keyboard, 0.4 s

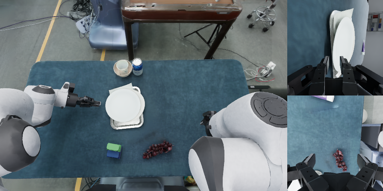R 224 576 78, 2 100 -1, -1 -1 -100, 85. L -271 823 293, 86 50 1, 50 -86 1, 24. Camera 884, 0 92 39, 100 0 0

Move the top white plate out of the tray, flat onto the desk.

L> d19 f13 w2 x1
